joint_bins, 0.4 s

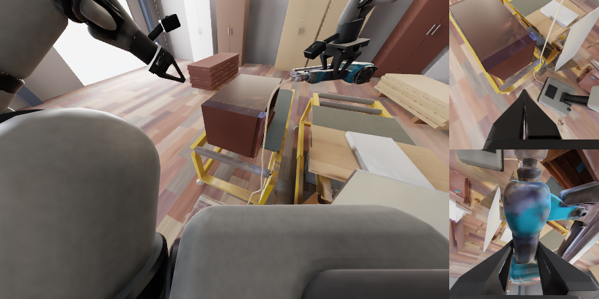R joints -107 39 -85 -53 10 -6 -93, 552 -309 524, 2 -20 -98, 98 17 -1, 38. L joints -44 73 1 -125 45 64 -69, 500 201 537, 32 -59 -74, -88 -47 -1, 0. Torso joints 539. Base. Camera 60 60 667, 69 2 -72, 0 -100 -2

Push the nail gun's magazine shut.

128 128 128 128 128 128 128 0 128 128 128 128 128 128 128 0 128 143 128 129
